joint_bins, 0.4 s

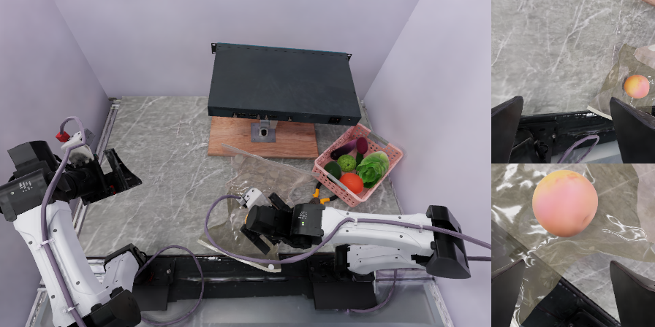R joints 76 70 48 -45 21 23, 105 -83 107, 44 26 -86, 71 -68 16, 87. L joints 30 52 70 -78 33 6, 175 304 260, 64 -27 -72, 11 -90 43, 88. Camera -122 9 855, 52 -3 -86, -2 -100 2

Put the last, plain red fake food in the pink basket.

128 130 125 134 129 127 255 128 128 128 128 128 128 254
